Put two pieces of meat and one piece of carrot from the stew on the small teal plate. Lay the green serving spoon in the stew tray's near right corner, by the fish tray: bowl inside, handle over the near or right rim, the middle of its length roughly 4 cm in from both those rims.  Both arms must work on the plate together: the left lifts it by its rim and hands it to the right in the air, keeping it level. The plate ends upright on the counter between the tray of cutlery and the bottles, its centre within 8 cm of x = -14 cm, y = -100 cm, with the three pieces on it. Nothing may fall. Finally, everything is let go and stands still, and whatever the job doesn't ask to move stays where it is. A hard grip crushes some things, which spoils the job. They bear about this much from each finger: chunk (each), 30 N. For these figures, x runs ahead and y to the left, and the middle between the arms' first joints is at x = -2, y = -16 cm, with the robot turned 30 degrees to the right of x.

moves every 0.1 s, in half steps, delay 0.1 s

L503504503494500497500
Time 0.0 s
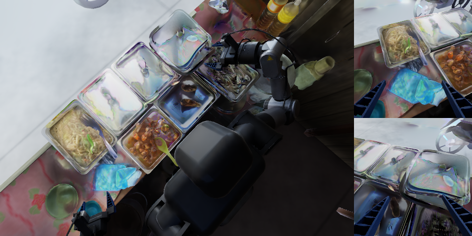C580 R543692363425558532538499592101e623687295 L417695196468559574592500540101e491684126

L507506507487502496500
L519516515472506489500e474416466
L527524521460508483500e452378461
L541538532446510478500
L547546541439510476500
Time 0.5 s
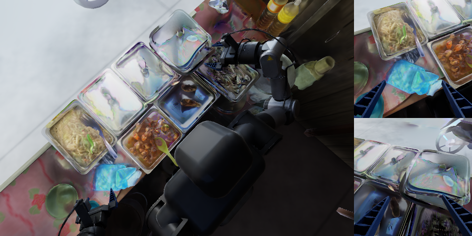C580 R543692363425558532538499592101e623687295 L421698200477577560592499538101e482667124

L563558553436514476488
L571566562438514475487e342332606
L578576569445514479479e354340654
L583584570450512479485
L583584570460510483477
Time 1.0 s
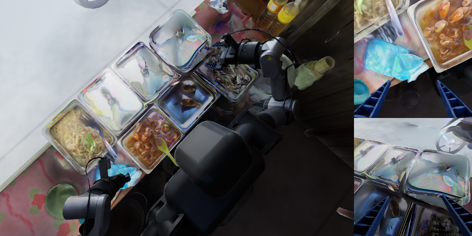C580 R543692363425558532538499592101e623687295 L440716219501600509595496531077e445629152

L580584570467508488483
L573576563476506490478e472482694
L563568556483504492485e493504661
L538546538489502497488
L527530524493502499494
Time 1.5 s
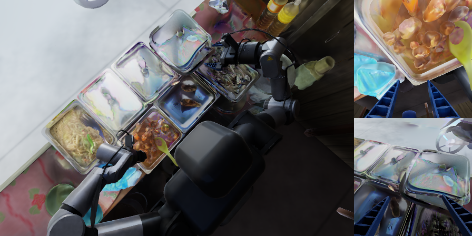C580 R543692363425558532538499592101e623687295 L457734234508599490596495528047e434621194

L513514513
L504504504
hold
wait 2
L501510499
L503520497
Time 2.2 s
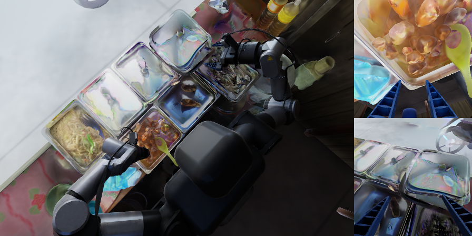C580 R543692363425558532538499592101e623687295 L459736236509599488596495528044e434624201

L504538493
L504550490
L506546489
L503538491
L503528494
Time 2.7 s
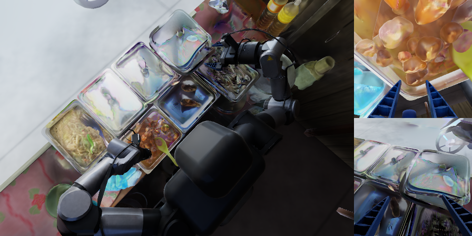C580 R543692363425558532538499592101e623687295 L460746235509599489596495528044e433628205

L501520496
L500512497500500500494
L500508497500500500494e494512494
L500504500500500500488e496510493
L499502499500500500488
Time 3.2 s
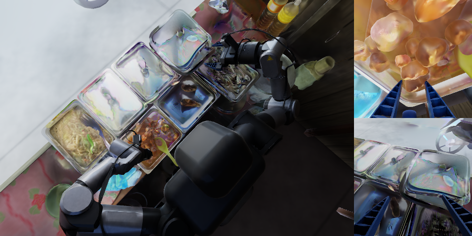C580 R543692363425558532538499592101e623687295 L460749234509599488596494528036e432631206

L497502497500500500488
L497502497500500500488
L497502497500500500488
L497502497500500500488
L497502497500500500494
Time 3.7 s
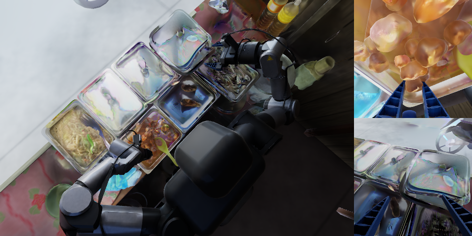C580 R543692363425558532538499592101e623687295 L460749234509599489596494528028e432631205

L497502497500500500494
L497502497500500500494
L497502497499500501504
hold
hold
hold
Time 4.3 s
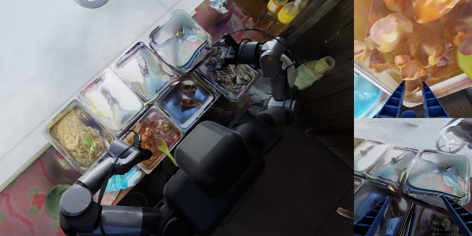C580 R543692363425558532538499592101e623687295 L460749234509599489596494528028e432630204

hold
L499488499499500499500
L499474499
L494440497496502496500
L491412492494506494500
L462420468497520492500
L440436438496536490500
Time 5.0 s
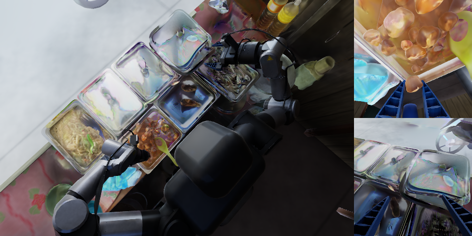C580 R543692363425558532538499592101e623687295 L456734230513598483598490519028e433626195

L423468416496540493500
L414492410499546493500
L413502400499548493500
L414502402500546497500
L414502402501546499500
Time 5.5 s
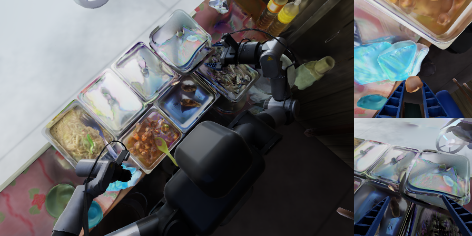C580 R543692363425558532538499592101e623687295 L436731208510597476596485478028e434625175

L414502402503548500500
L414502399504546501500
L414502399506546503500
L416508403506544503500
L419516406506540503500
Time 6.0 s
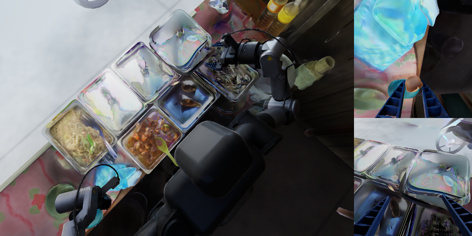C580 R543692363425558532538499592101e623687295 L411732180497598478572487432028e441629152

L421532409506532503500
L427544412503526503500
L441554426501516501500
L454562438500508500500
L470550459
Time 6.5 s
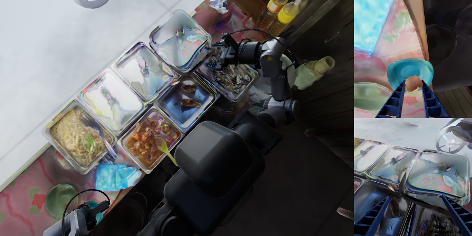C580 R543692363425558532538499592101e623687295 L394742162490598483555491417028e444632146

L486534472
L496516490
L500504497
hold
hold
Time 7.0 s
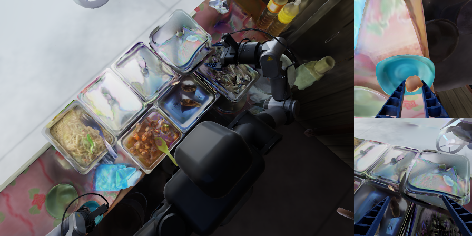C580 R543692363425558532538499592101e623687295 L391748157490598482555490417028e440633152

L499512499
L497522497
L499538493
L497550492
L500540489
L501526490
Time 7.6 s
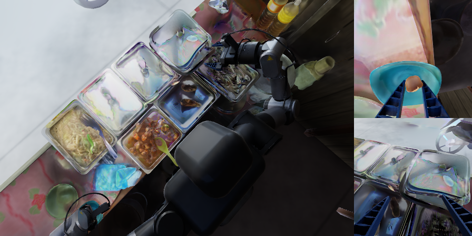C580 R543692363425558532538499592101e623687295 L390757156490598483555491417028e436635157

L500514497500500500514
L500506500500500500512
L500502500500500500508
hold
hold
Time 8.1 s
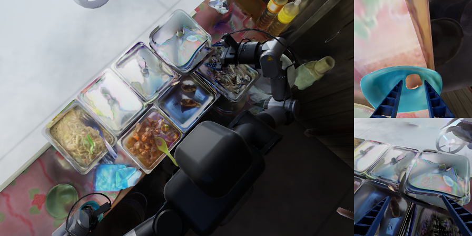C580 R543692363425558532538499592101e623687295 L390759155490598483555491417039e436636157

hold
L501486504
L503472506
L507440515
L513414524
L519408552504508499500
L527410572506516497500
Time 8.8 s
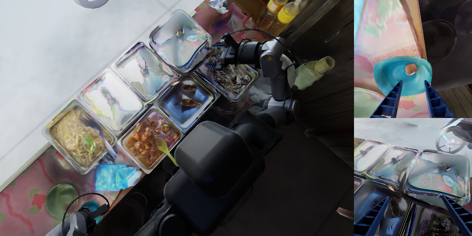C580 R543692363425558532538499592101e623687295 L394743159492598482553489416039e441632149

L543436596507526496500
L556462611508534494500
L565484617507540493500
L566496615507542493500
L567500617507544490500
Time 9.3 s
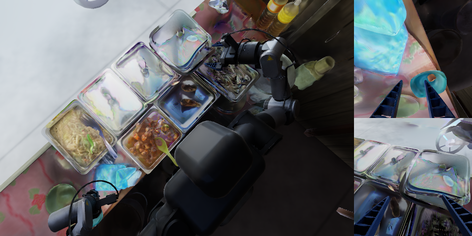C580 R543692363425558532538499592101e623687295 L408734187494599490525491403039e443630149

L566500618507542490500
L567500620507542493500
L569500618507544493500
L570500617508544494500
L570500617510542496500
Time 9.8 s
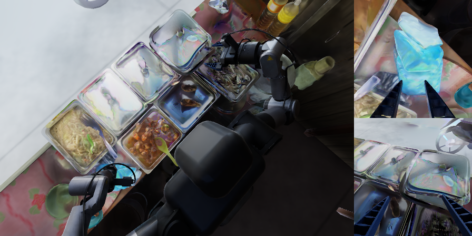C580 R543692363425558532538499592101e623687295 L426734217499600498486498401039e436626167

L570500617510542496500
L570500617510542496500
L570502614511544497500
L569502615513542498500
L569502615513542501500
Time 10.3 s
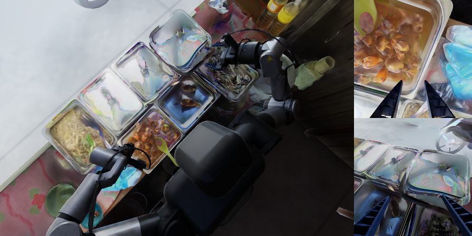C580 R543692363425558532538499592101e623687295 L444735248503600508450508414039e433625191

L569500615514542503500
L562500603514538500505
L553502591511534500505
L536502561508520500500
L524500538506512500500
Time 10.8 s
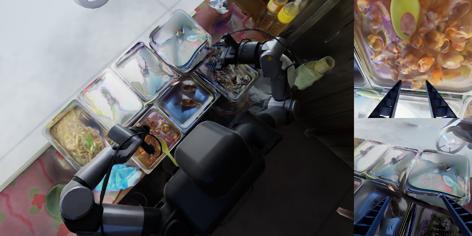C580 R543692363425558532538499592101e623687295 L458735271506598517427516434043e435627209

L507500518501506501500
L504500507
L500500500e494508494
Le494508494
hold
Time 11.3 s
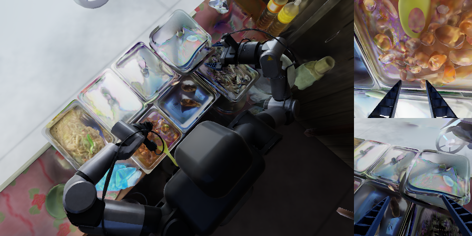C580 R543692363425558532538499592101e623687295 L461735275507598518424516437043e435629212

hold
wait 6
L501510501
L501520504
L504538507
L503552508
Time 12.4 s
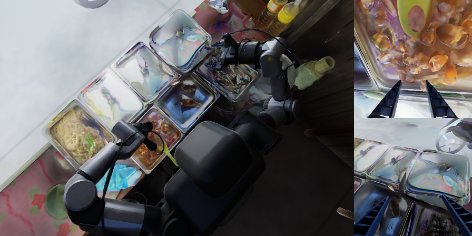C580 R543692363425558532538499592101e623687295 L460739276506598518424516437043e435632214

L506548506
L504540504e494540509
L503528506e493536501
L504520504
L504512504501500499494
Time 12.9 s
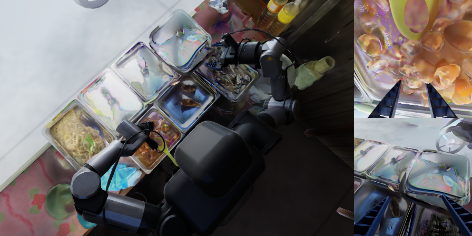C580 R543692363425558532538499592101e623687295 L461748277506598518424516437043e434638217

L503508500501500499494
L503506497500500500488
L503506497499500499488
L506506497499502499488e497510497
L506504497499500499488
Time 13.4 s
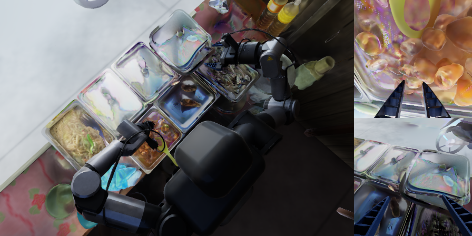C580 R543692363425558532538499592101e623687295 L460748278506598519424516437027e434640217

L506504497499500499488
L504504496499500499488
L504502499500500500490
L503502497500500500492
L500502494500502500494
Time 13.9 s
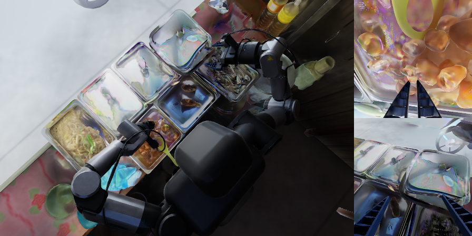C580 R543692363425558532538499592101e623687295 L461748278506598519424517437010e434640217

L500502494499502499494
hold
hold
L499498504
hold
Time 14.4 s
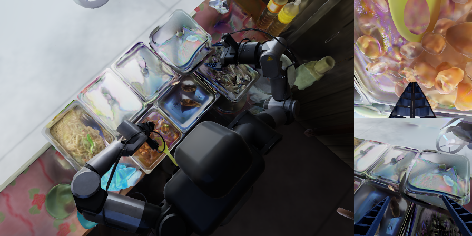C580 R543692363425558532538499592101e623687295 L461749277507598518424517437000e434641216

hold
hold
hold
L499490501
L499480501
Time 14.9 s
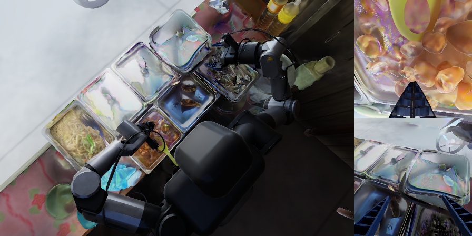C580 R543692363425558532538499592101e623687295 L461748277507598518424517437000e434639216

L494454500500498503506
L493436499500498503506
L467444479493496504520
L443460455486494509519
L437474450485492510527
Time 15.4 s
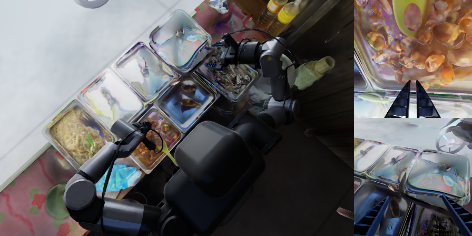C580 R543692363425558532538499592101e623687295 L456738274504599514425512435014e434634212

L443484452486492509519e491494469
L460492466492494506515e491502477
L476496479494496503507
L489498489
L494498497
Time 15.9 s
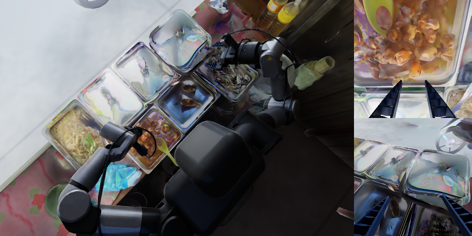C580 R543692363425558532538499592101e623687295 L446735264499600504428502431041e432632206

hold
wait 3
L499508501
L499518501
L500538503
L499554501
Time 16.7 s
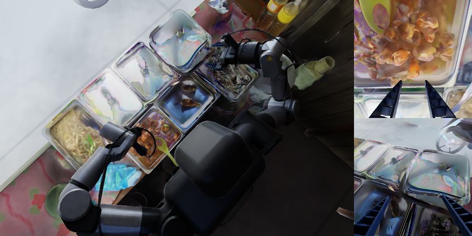C580 R543692363425558532538499592101e623687295 L445738265498600504428502430041e432634207

L500552500
L500542500
L501528501
L503522500
L501514501500500500494
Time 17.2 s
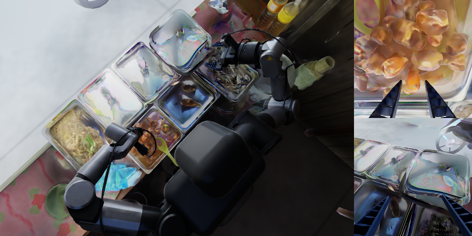C580 R543692363425558532538499592101e623687295 L445747265498600504428502430041e432639210

L500508500500500500494
L501504501500500500488e496512493
L503502500500500500488e496512493
L503502500501500499488
L500500500501500499488
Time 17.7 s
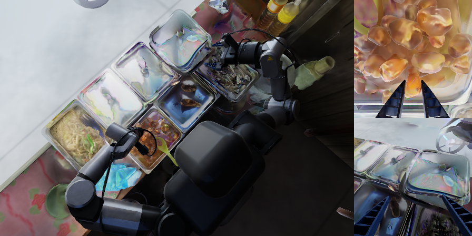C580 R543692363425558532538499592101e623687295 L445748265498600504428502430027e431641210

L500500500500502500488
L501500501500500500494
L503486500500500500494
L501470501500500500494
L493434490500496500504
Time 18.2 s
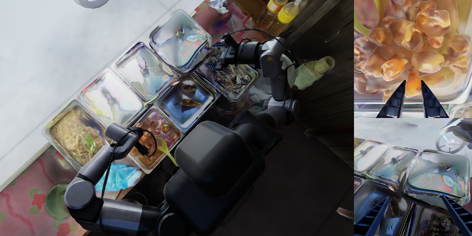C580 R543692363425558532538499592101e623687295 L445746265498600504428501430027e431638206

L486406480501492501500
L463422441501476501500
L444452406500464503500
L433482380499456504500
L434494379500454503500
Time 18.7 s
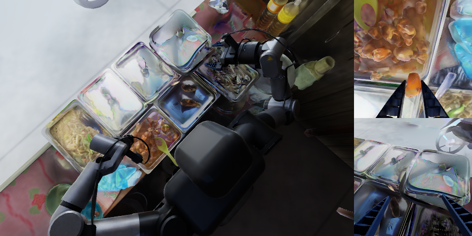C580 R543692363425558532538499592101e623687295 L434730246496600503448500414027e431630187

L432502375499454501500
L432502375500454503500
L434502373499454504500
L435504375497452503500
L434504373499452501500
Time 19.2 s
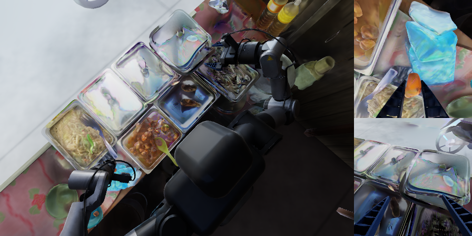C580 R543692363425558532538499592101e623687295 L417731214492600500488499401027e437629160

L430502372500452503500
L432502375500452503500
L432502375500452503500
L432506375500454503500
L432510375499454504500
